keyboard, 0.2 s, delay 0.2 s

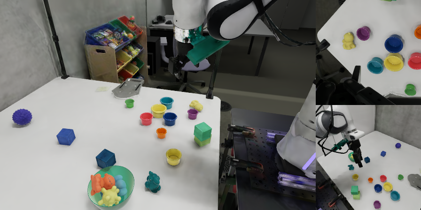R 111 306 687, 11 91 39, -81 31 -49, 86. Camera 659, 0 55 83, 100 0 0

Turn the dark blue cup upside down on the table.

> a6 f30 w7 i4 e9 j1 x48
